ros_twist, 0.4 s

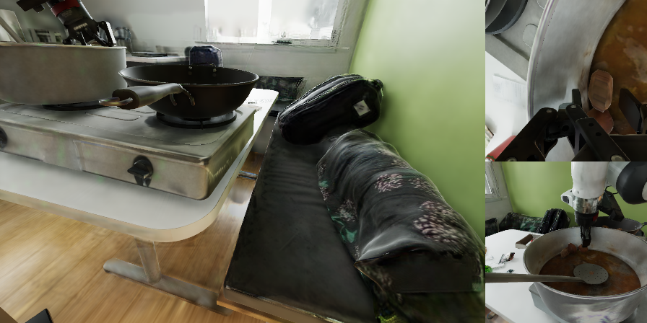R 555 269 228, 30 -29 -91, -68 60 -42, 46. Camera 259 -478 287, 71 50 -50, 60 -80 5

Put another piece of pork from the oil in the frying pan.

twist: {linear: {x: 0.000, y: 0.002, z: -0.001}, angular: {x: 0.00, y: 0.00, z: 0.00}}
gripper: {position: 0.045}
